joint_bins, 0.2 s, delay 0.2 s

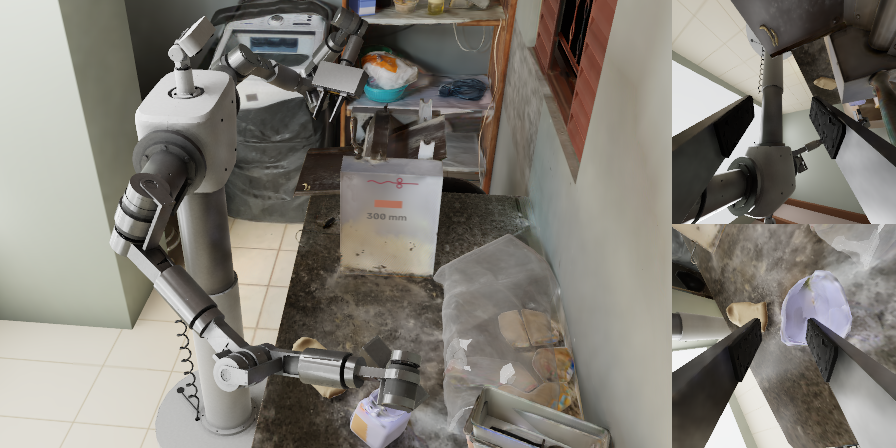R joints 155 -56 -105 -39 63 118 -52, 539 -459 214, -11 55 -82, 70 -54 -46, 42. L joints -129 -44 95 -117 -121 118 -131, 300 411 464, -31 -63 -71, 88 -47 3, 55. Camera 537 -1562 1411, -8 82 -56, 99 10 0

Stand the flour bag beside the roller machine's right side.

121 123 126 131 128 121 122 118 128 128 128 128 128 128 128 150
